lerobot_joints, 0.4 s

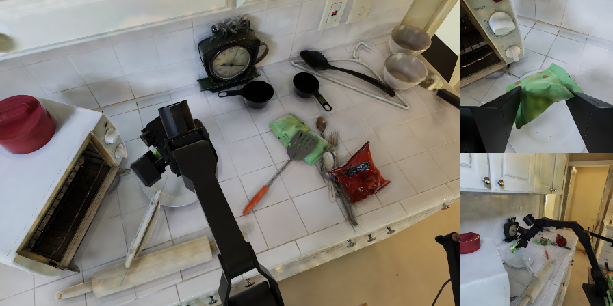R joints -23 119 114 -44 -16 -15, 525 -172 136, 69 0 -73, -2 -100 -3, 54. Camera 151 -20 773, 34 -36 -87, -72 -69 0
{"j1.pos": -23.0, "j2.pos": 118.9, "j3.pos": 113.9, "j4.pos": -43.9, "j5.pos": -15.6, "j6.pos": -15.2, "grip.pos": 62}

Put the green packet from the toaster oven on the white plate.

{"j1.pos": -28.7, "j2.pos": 122.3, "j3.pos": 119.6, "j4.pos": -49.3, "j5.pos": -16.4, "j6.pos": -17.4, "grip.pos": 58}
